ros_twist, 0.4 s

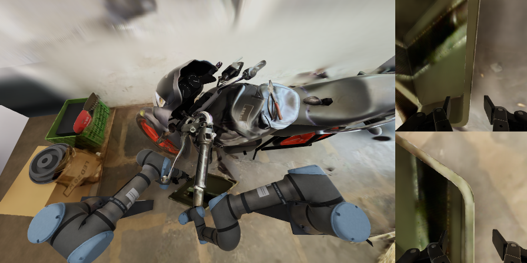R -32 35 120, 12 -25 -96, -93 31 -20, 70. L 251 94 152, -10 -52 -85, 69 57 -44, 55. Camera 80 -19 1567, 44 2 -90, 0 -100 -2

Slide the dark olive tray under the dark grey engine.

right_twist: {linear: {x: 0.008, y: -0.017, z: -0.061}, angular: {x: 0.00, y: 0.00, z: 0.00}}
right_gripper: {position: 0.070}
left_twist: {linear: {x: -0.039, y: 0.072, z: 0.132}, angular: {x: 0.00, y: 0.00, z: 0.00}}
left_gripper: {position: 0.055}
